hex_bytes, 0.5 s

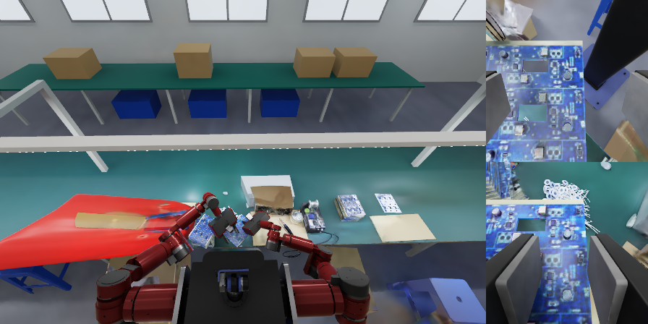R 28 1143 583, -51 71 49, 69 0 72, 29. L -59 1127 478, 44 79 -43, -69 0 -73, 72. Camera 1318, 0 73 69, 100 -1 0

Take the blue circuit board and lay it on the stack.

800800800800800800C357B87FB83B806823806710
